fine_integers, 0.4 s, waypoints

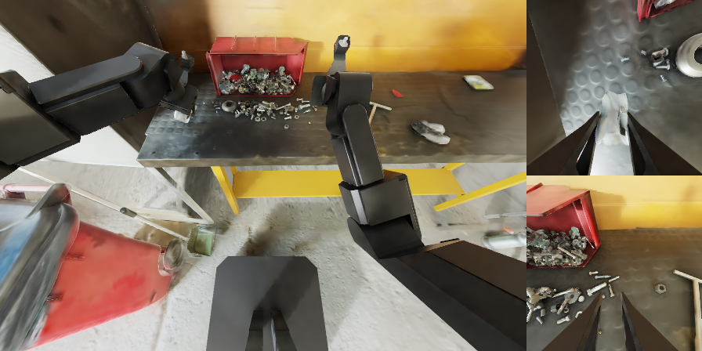R 666 -146 74, 81 -3 -58, -4 -100 -1, 26. L 636 257 35, 35 10 -93, -25 -95 -20, 38. Base. Camera 219 23 370, 50 0 -87, 1 -100 0
66576,-14588,7448,27847,-536,14300,2614,63553,25655,3500,-29158,4274,-5091,3790,0,0,0

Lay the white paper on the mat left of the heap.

66579,-14590,7448,27848,-537,14300,2603,63258,25998,2231,-29176,3528,-4920,3345,0,0,1
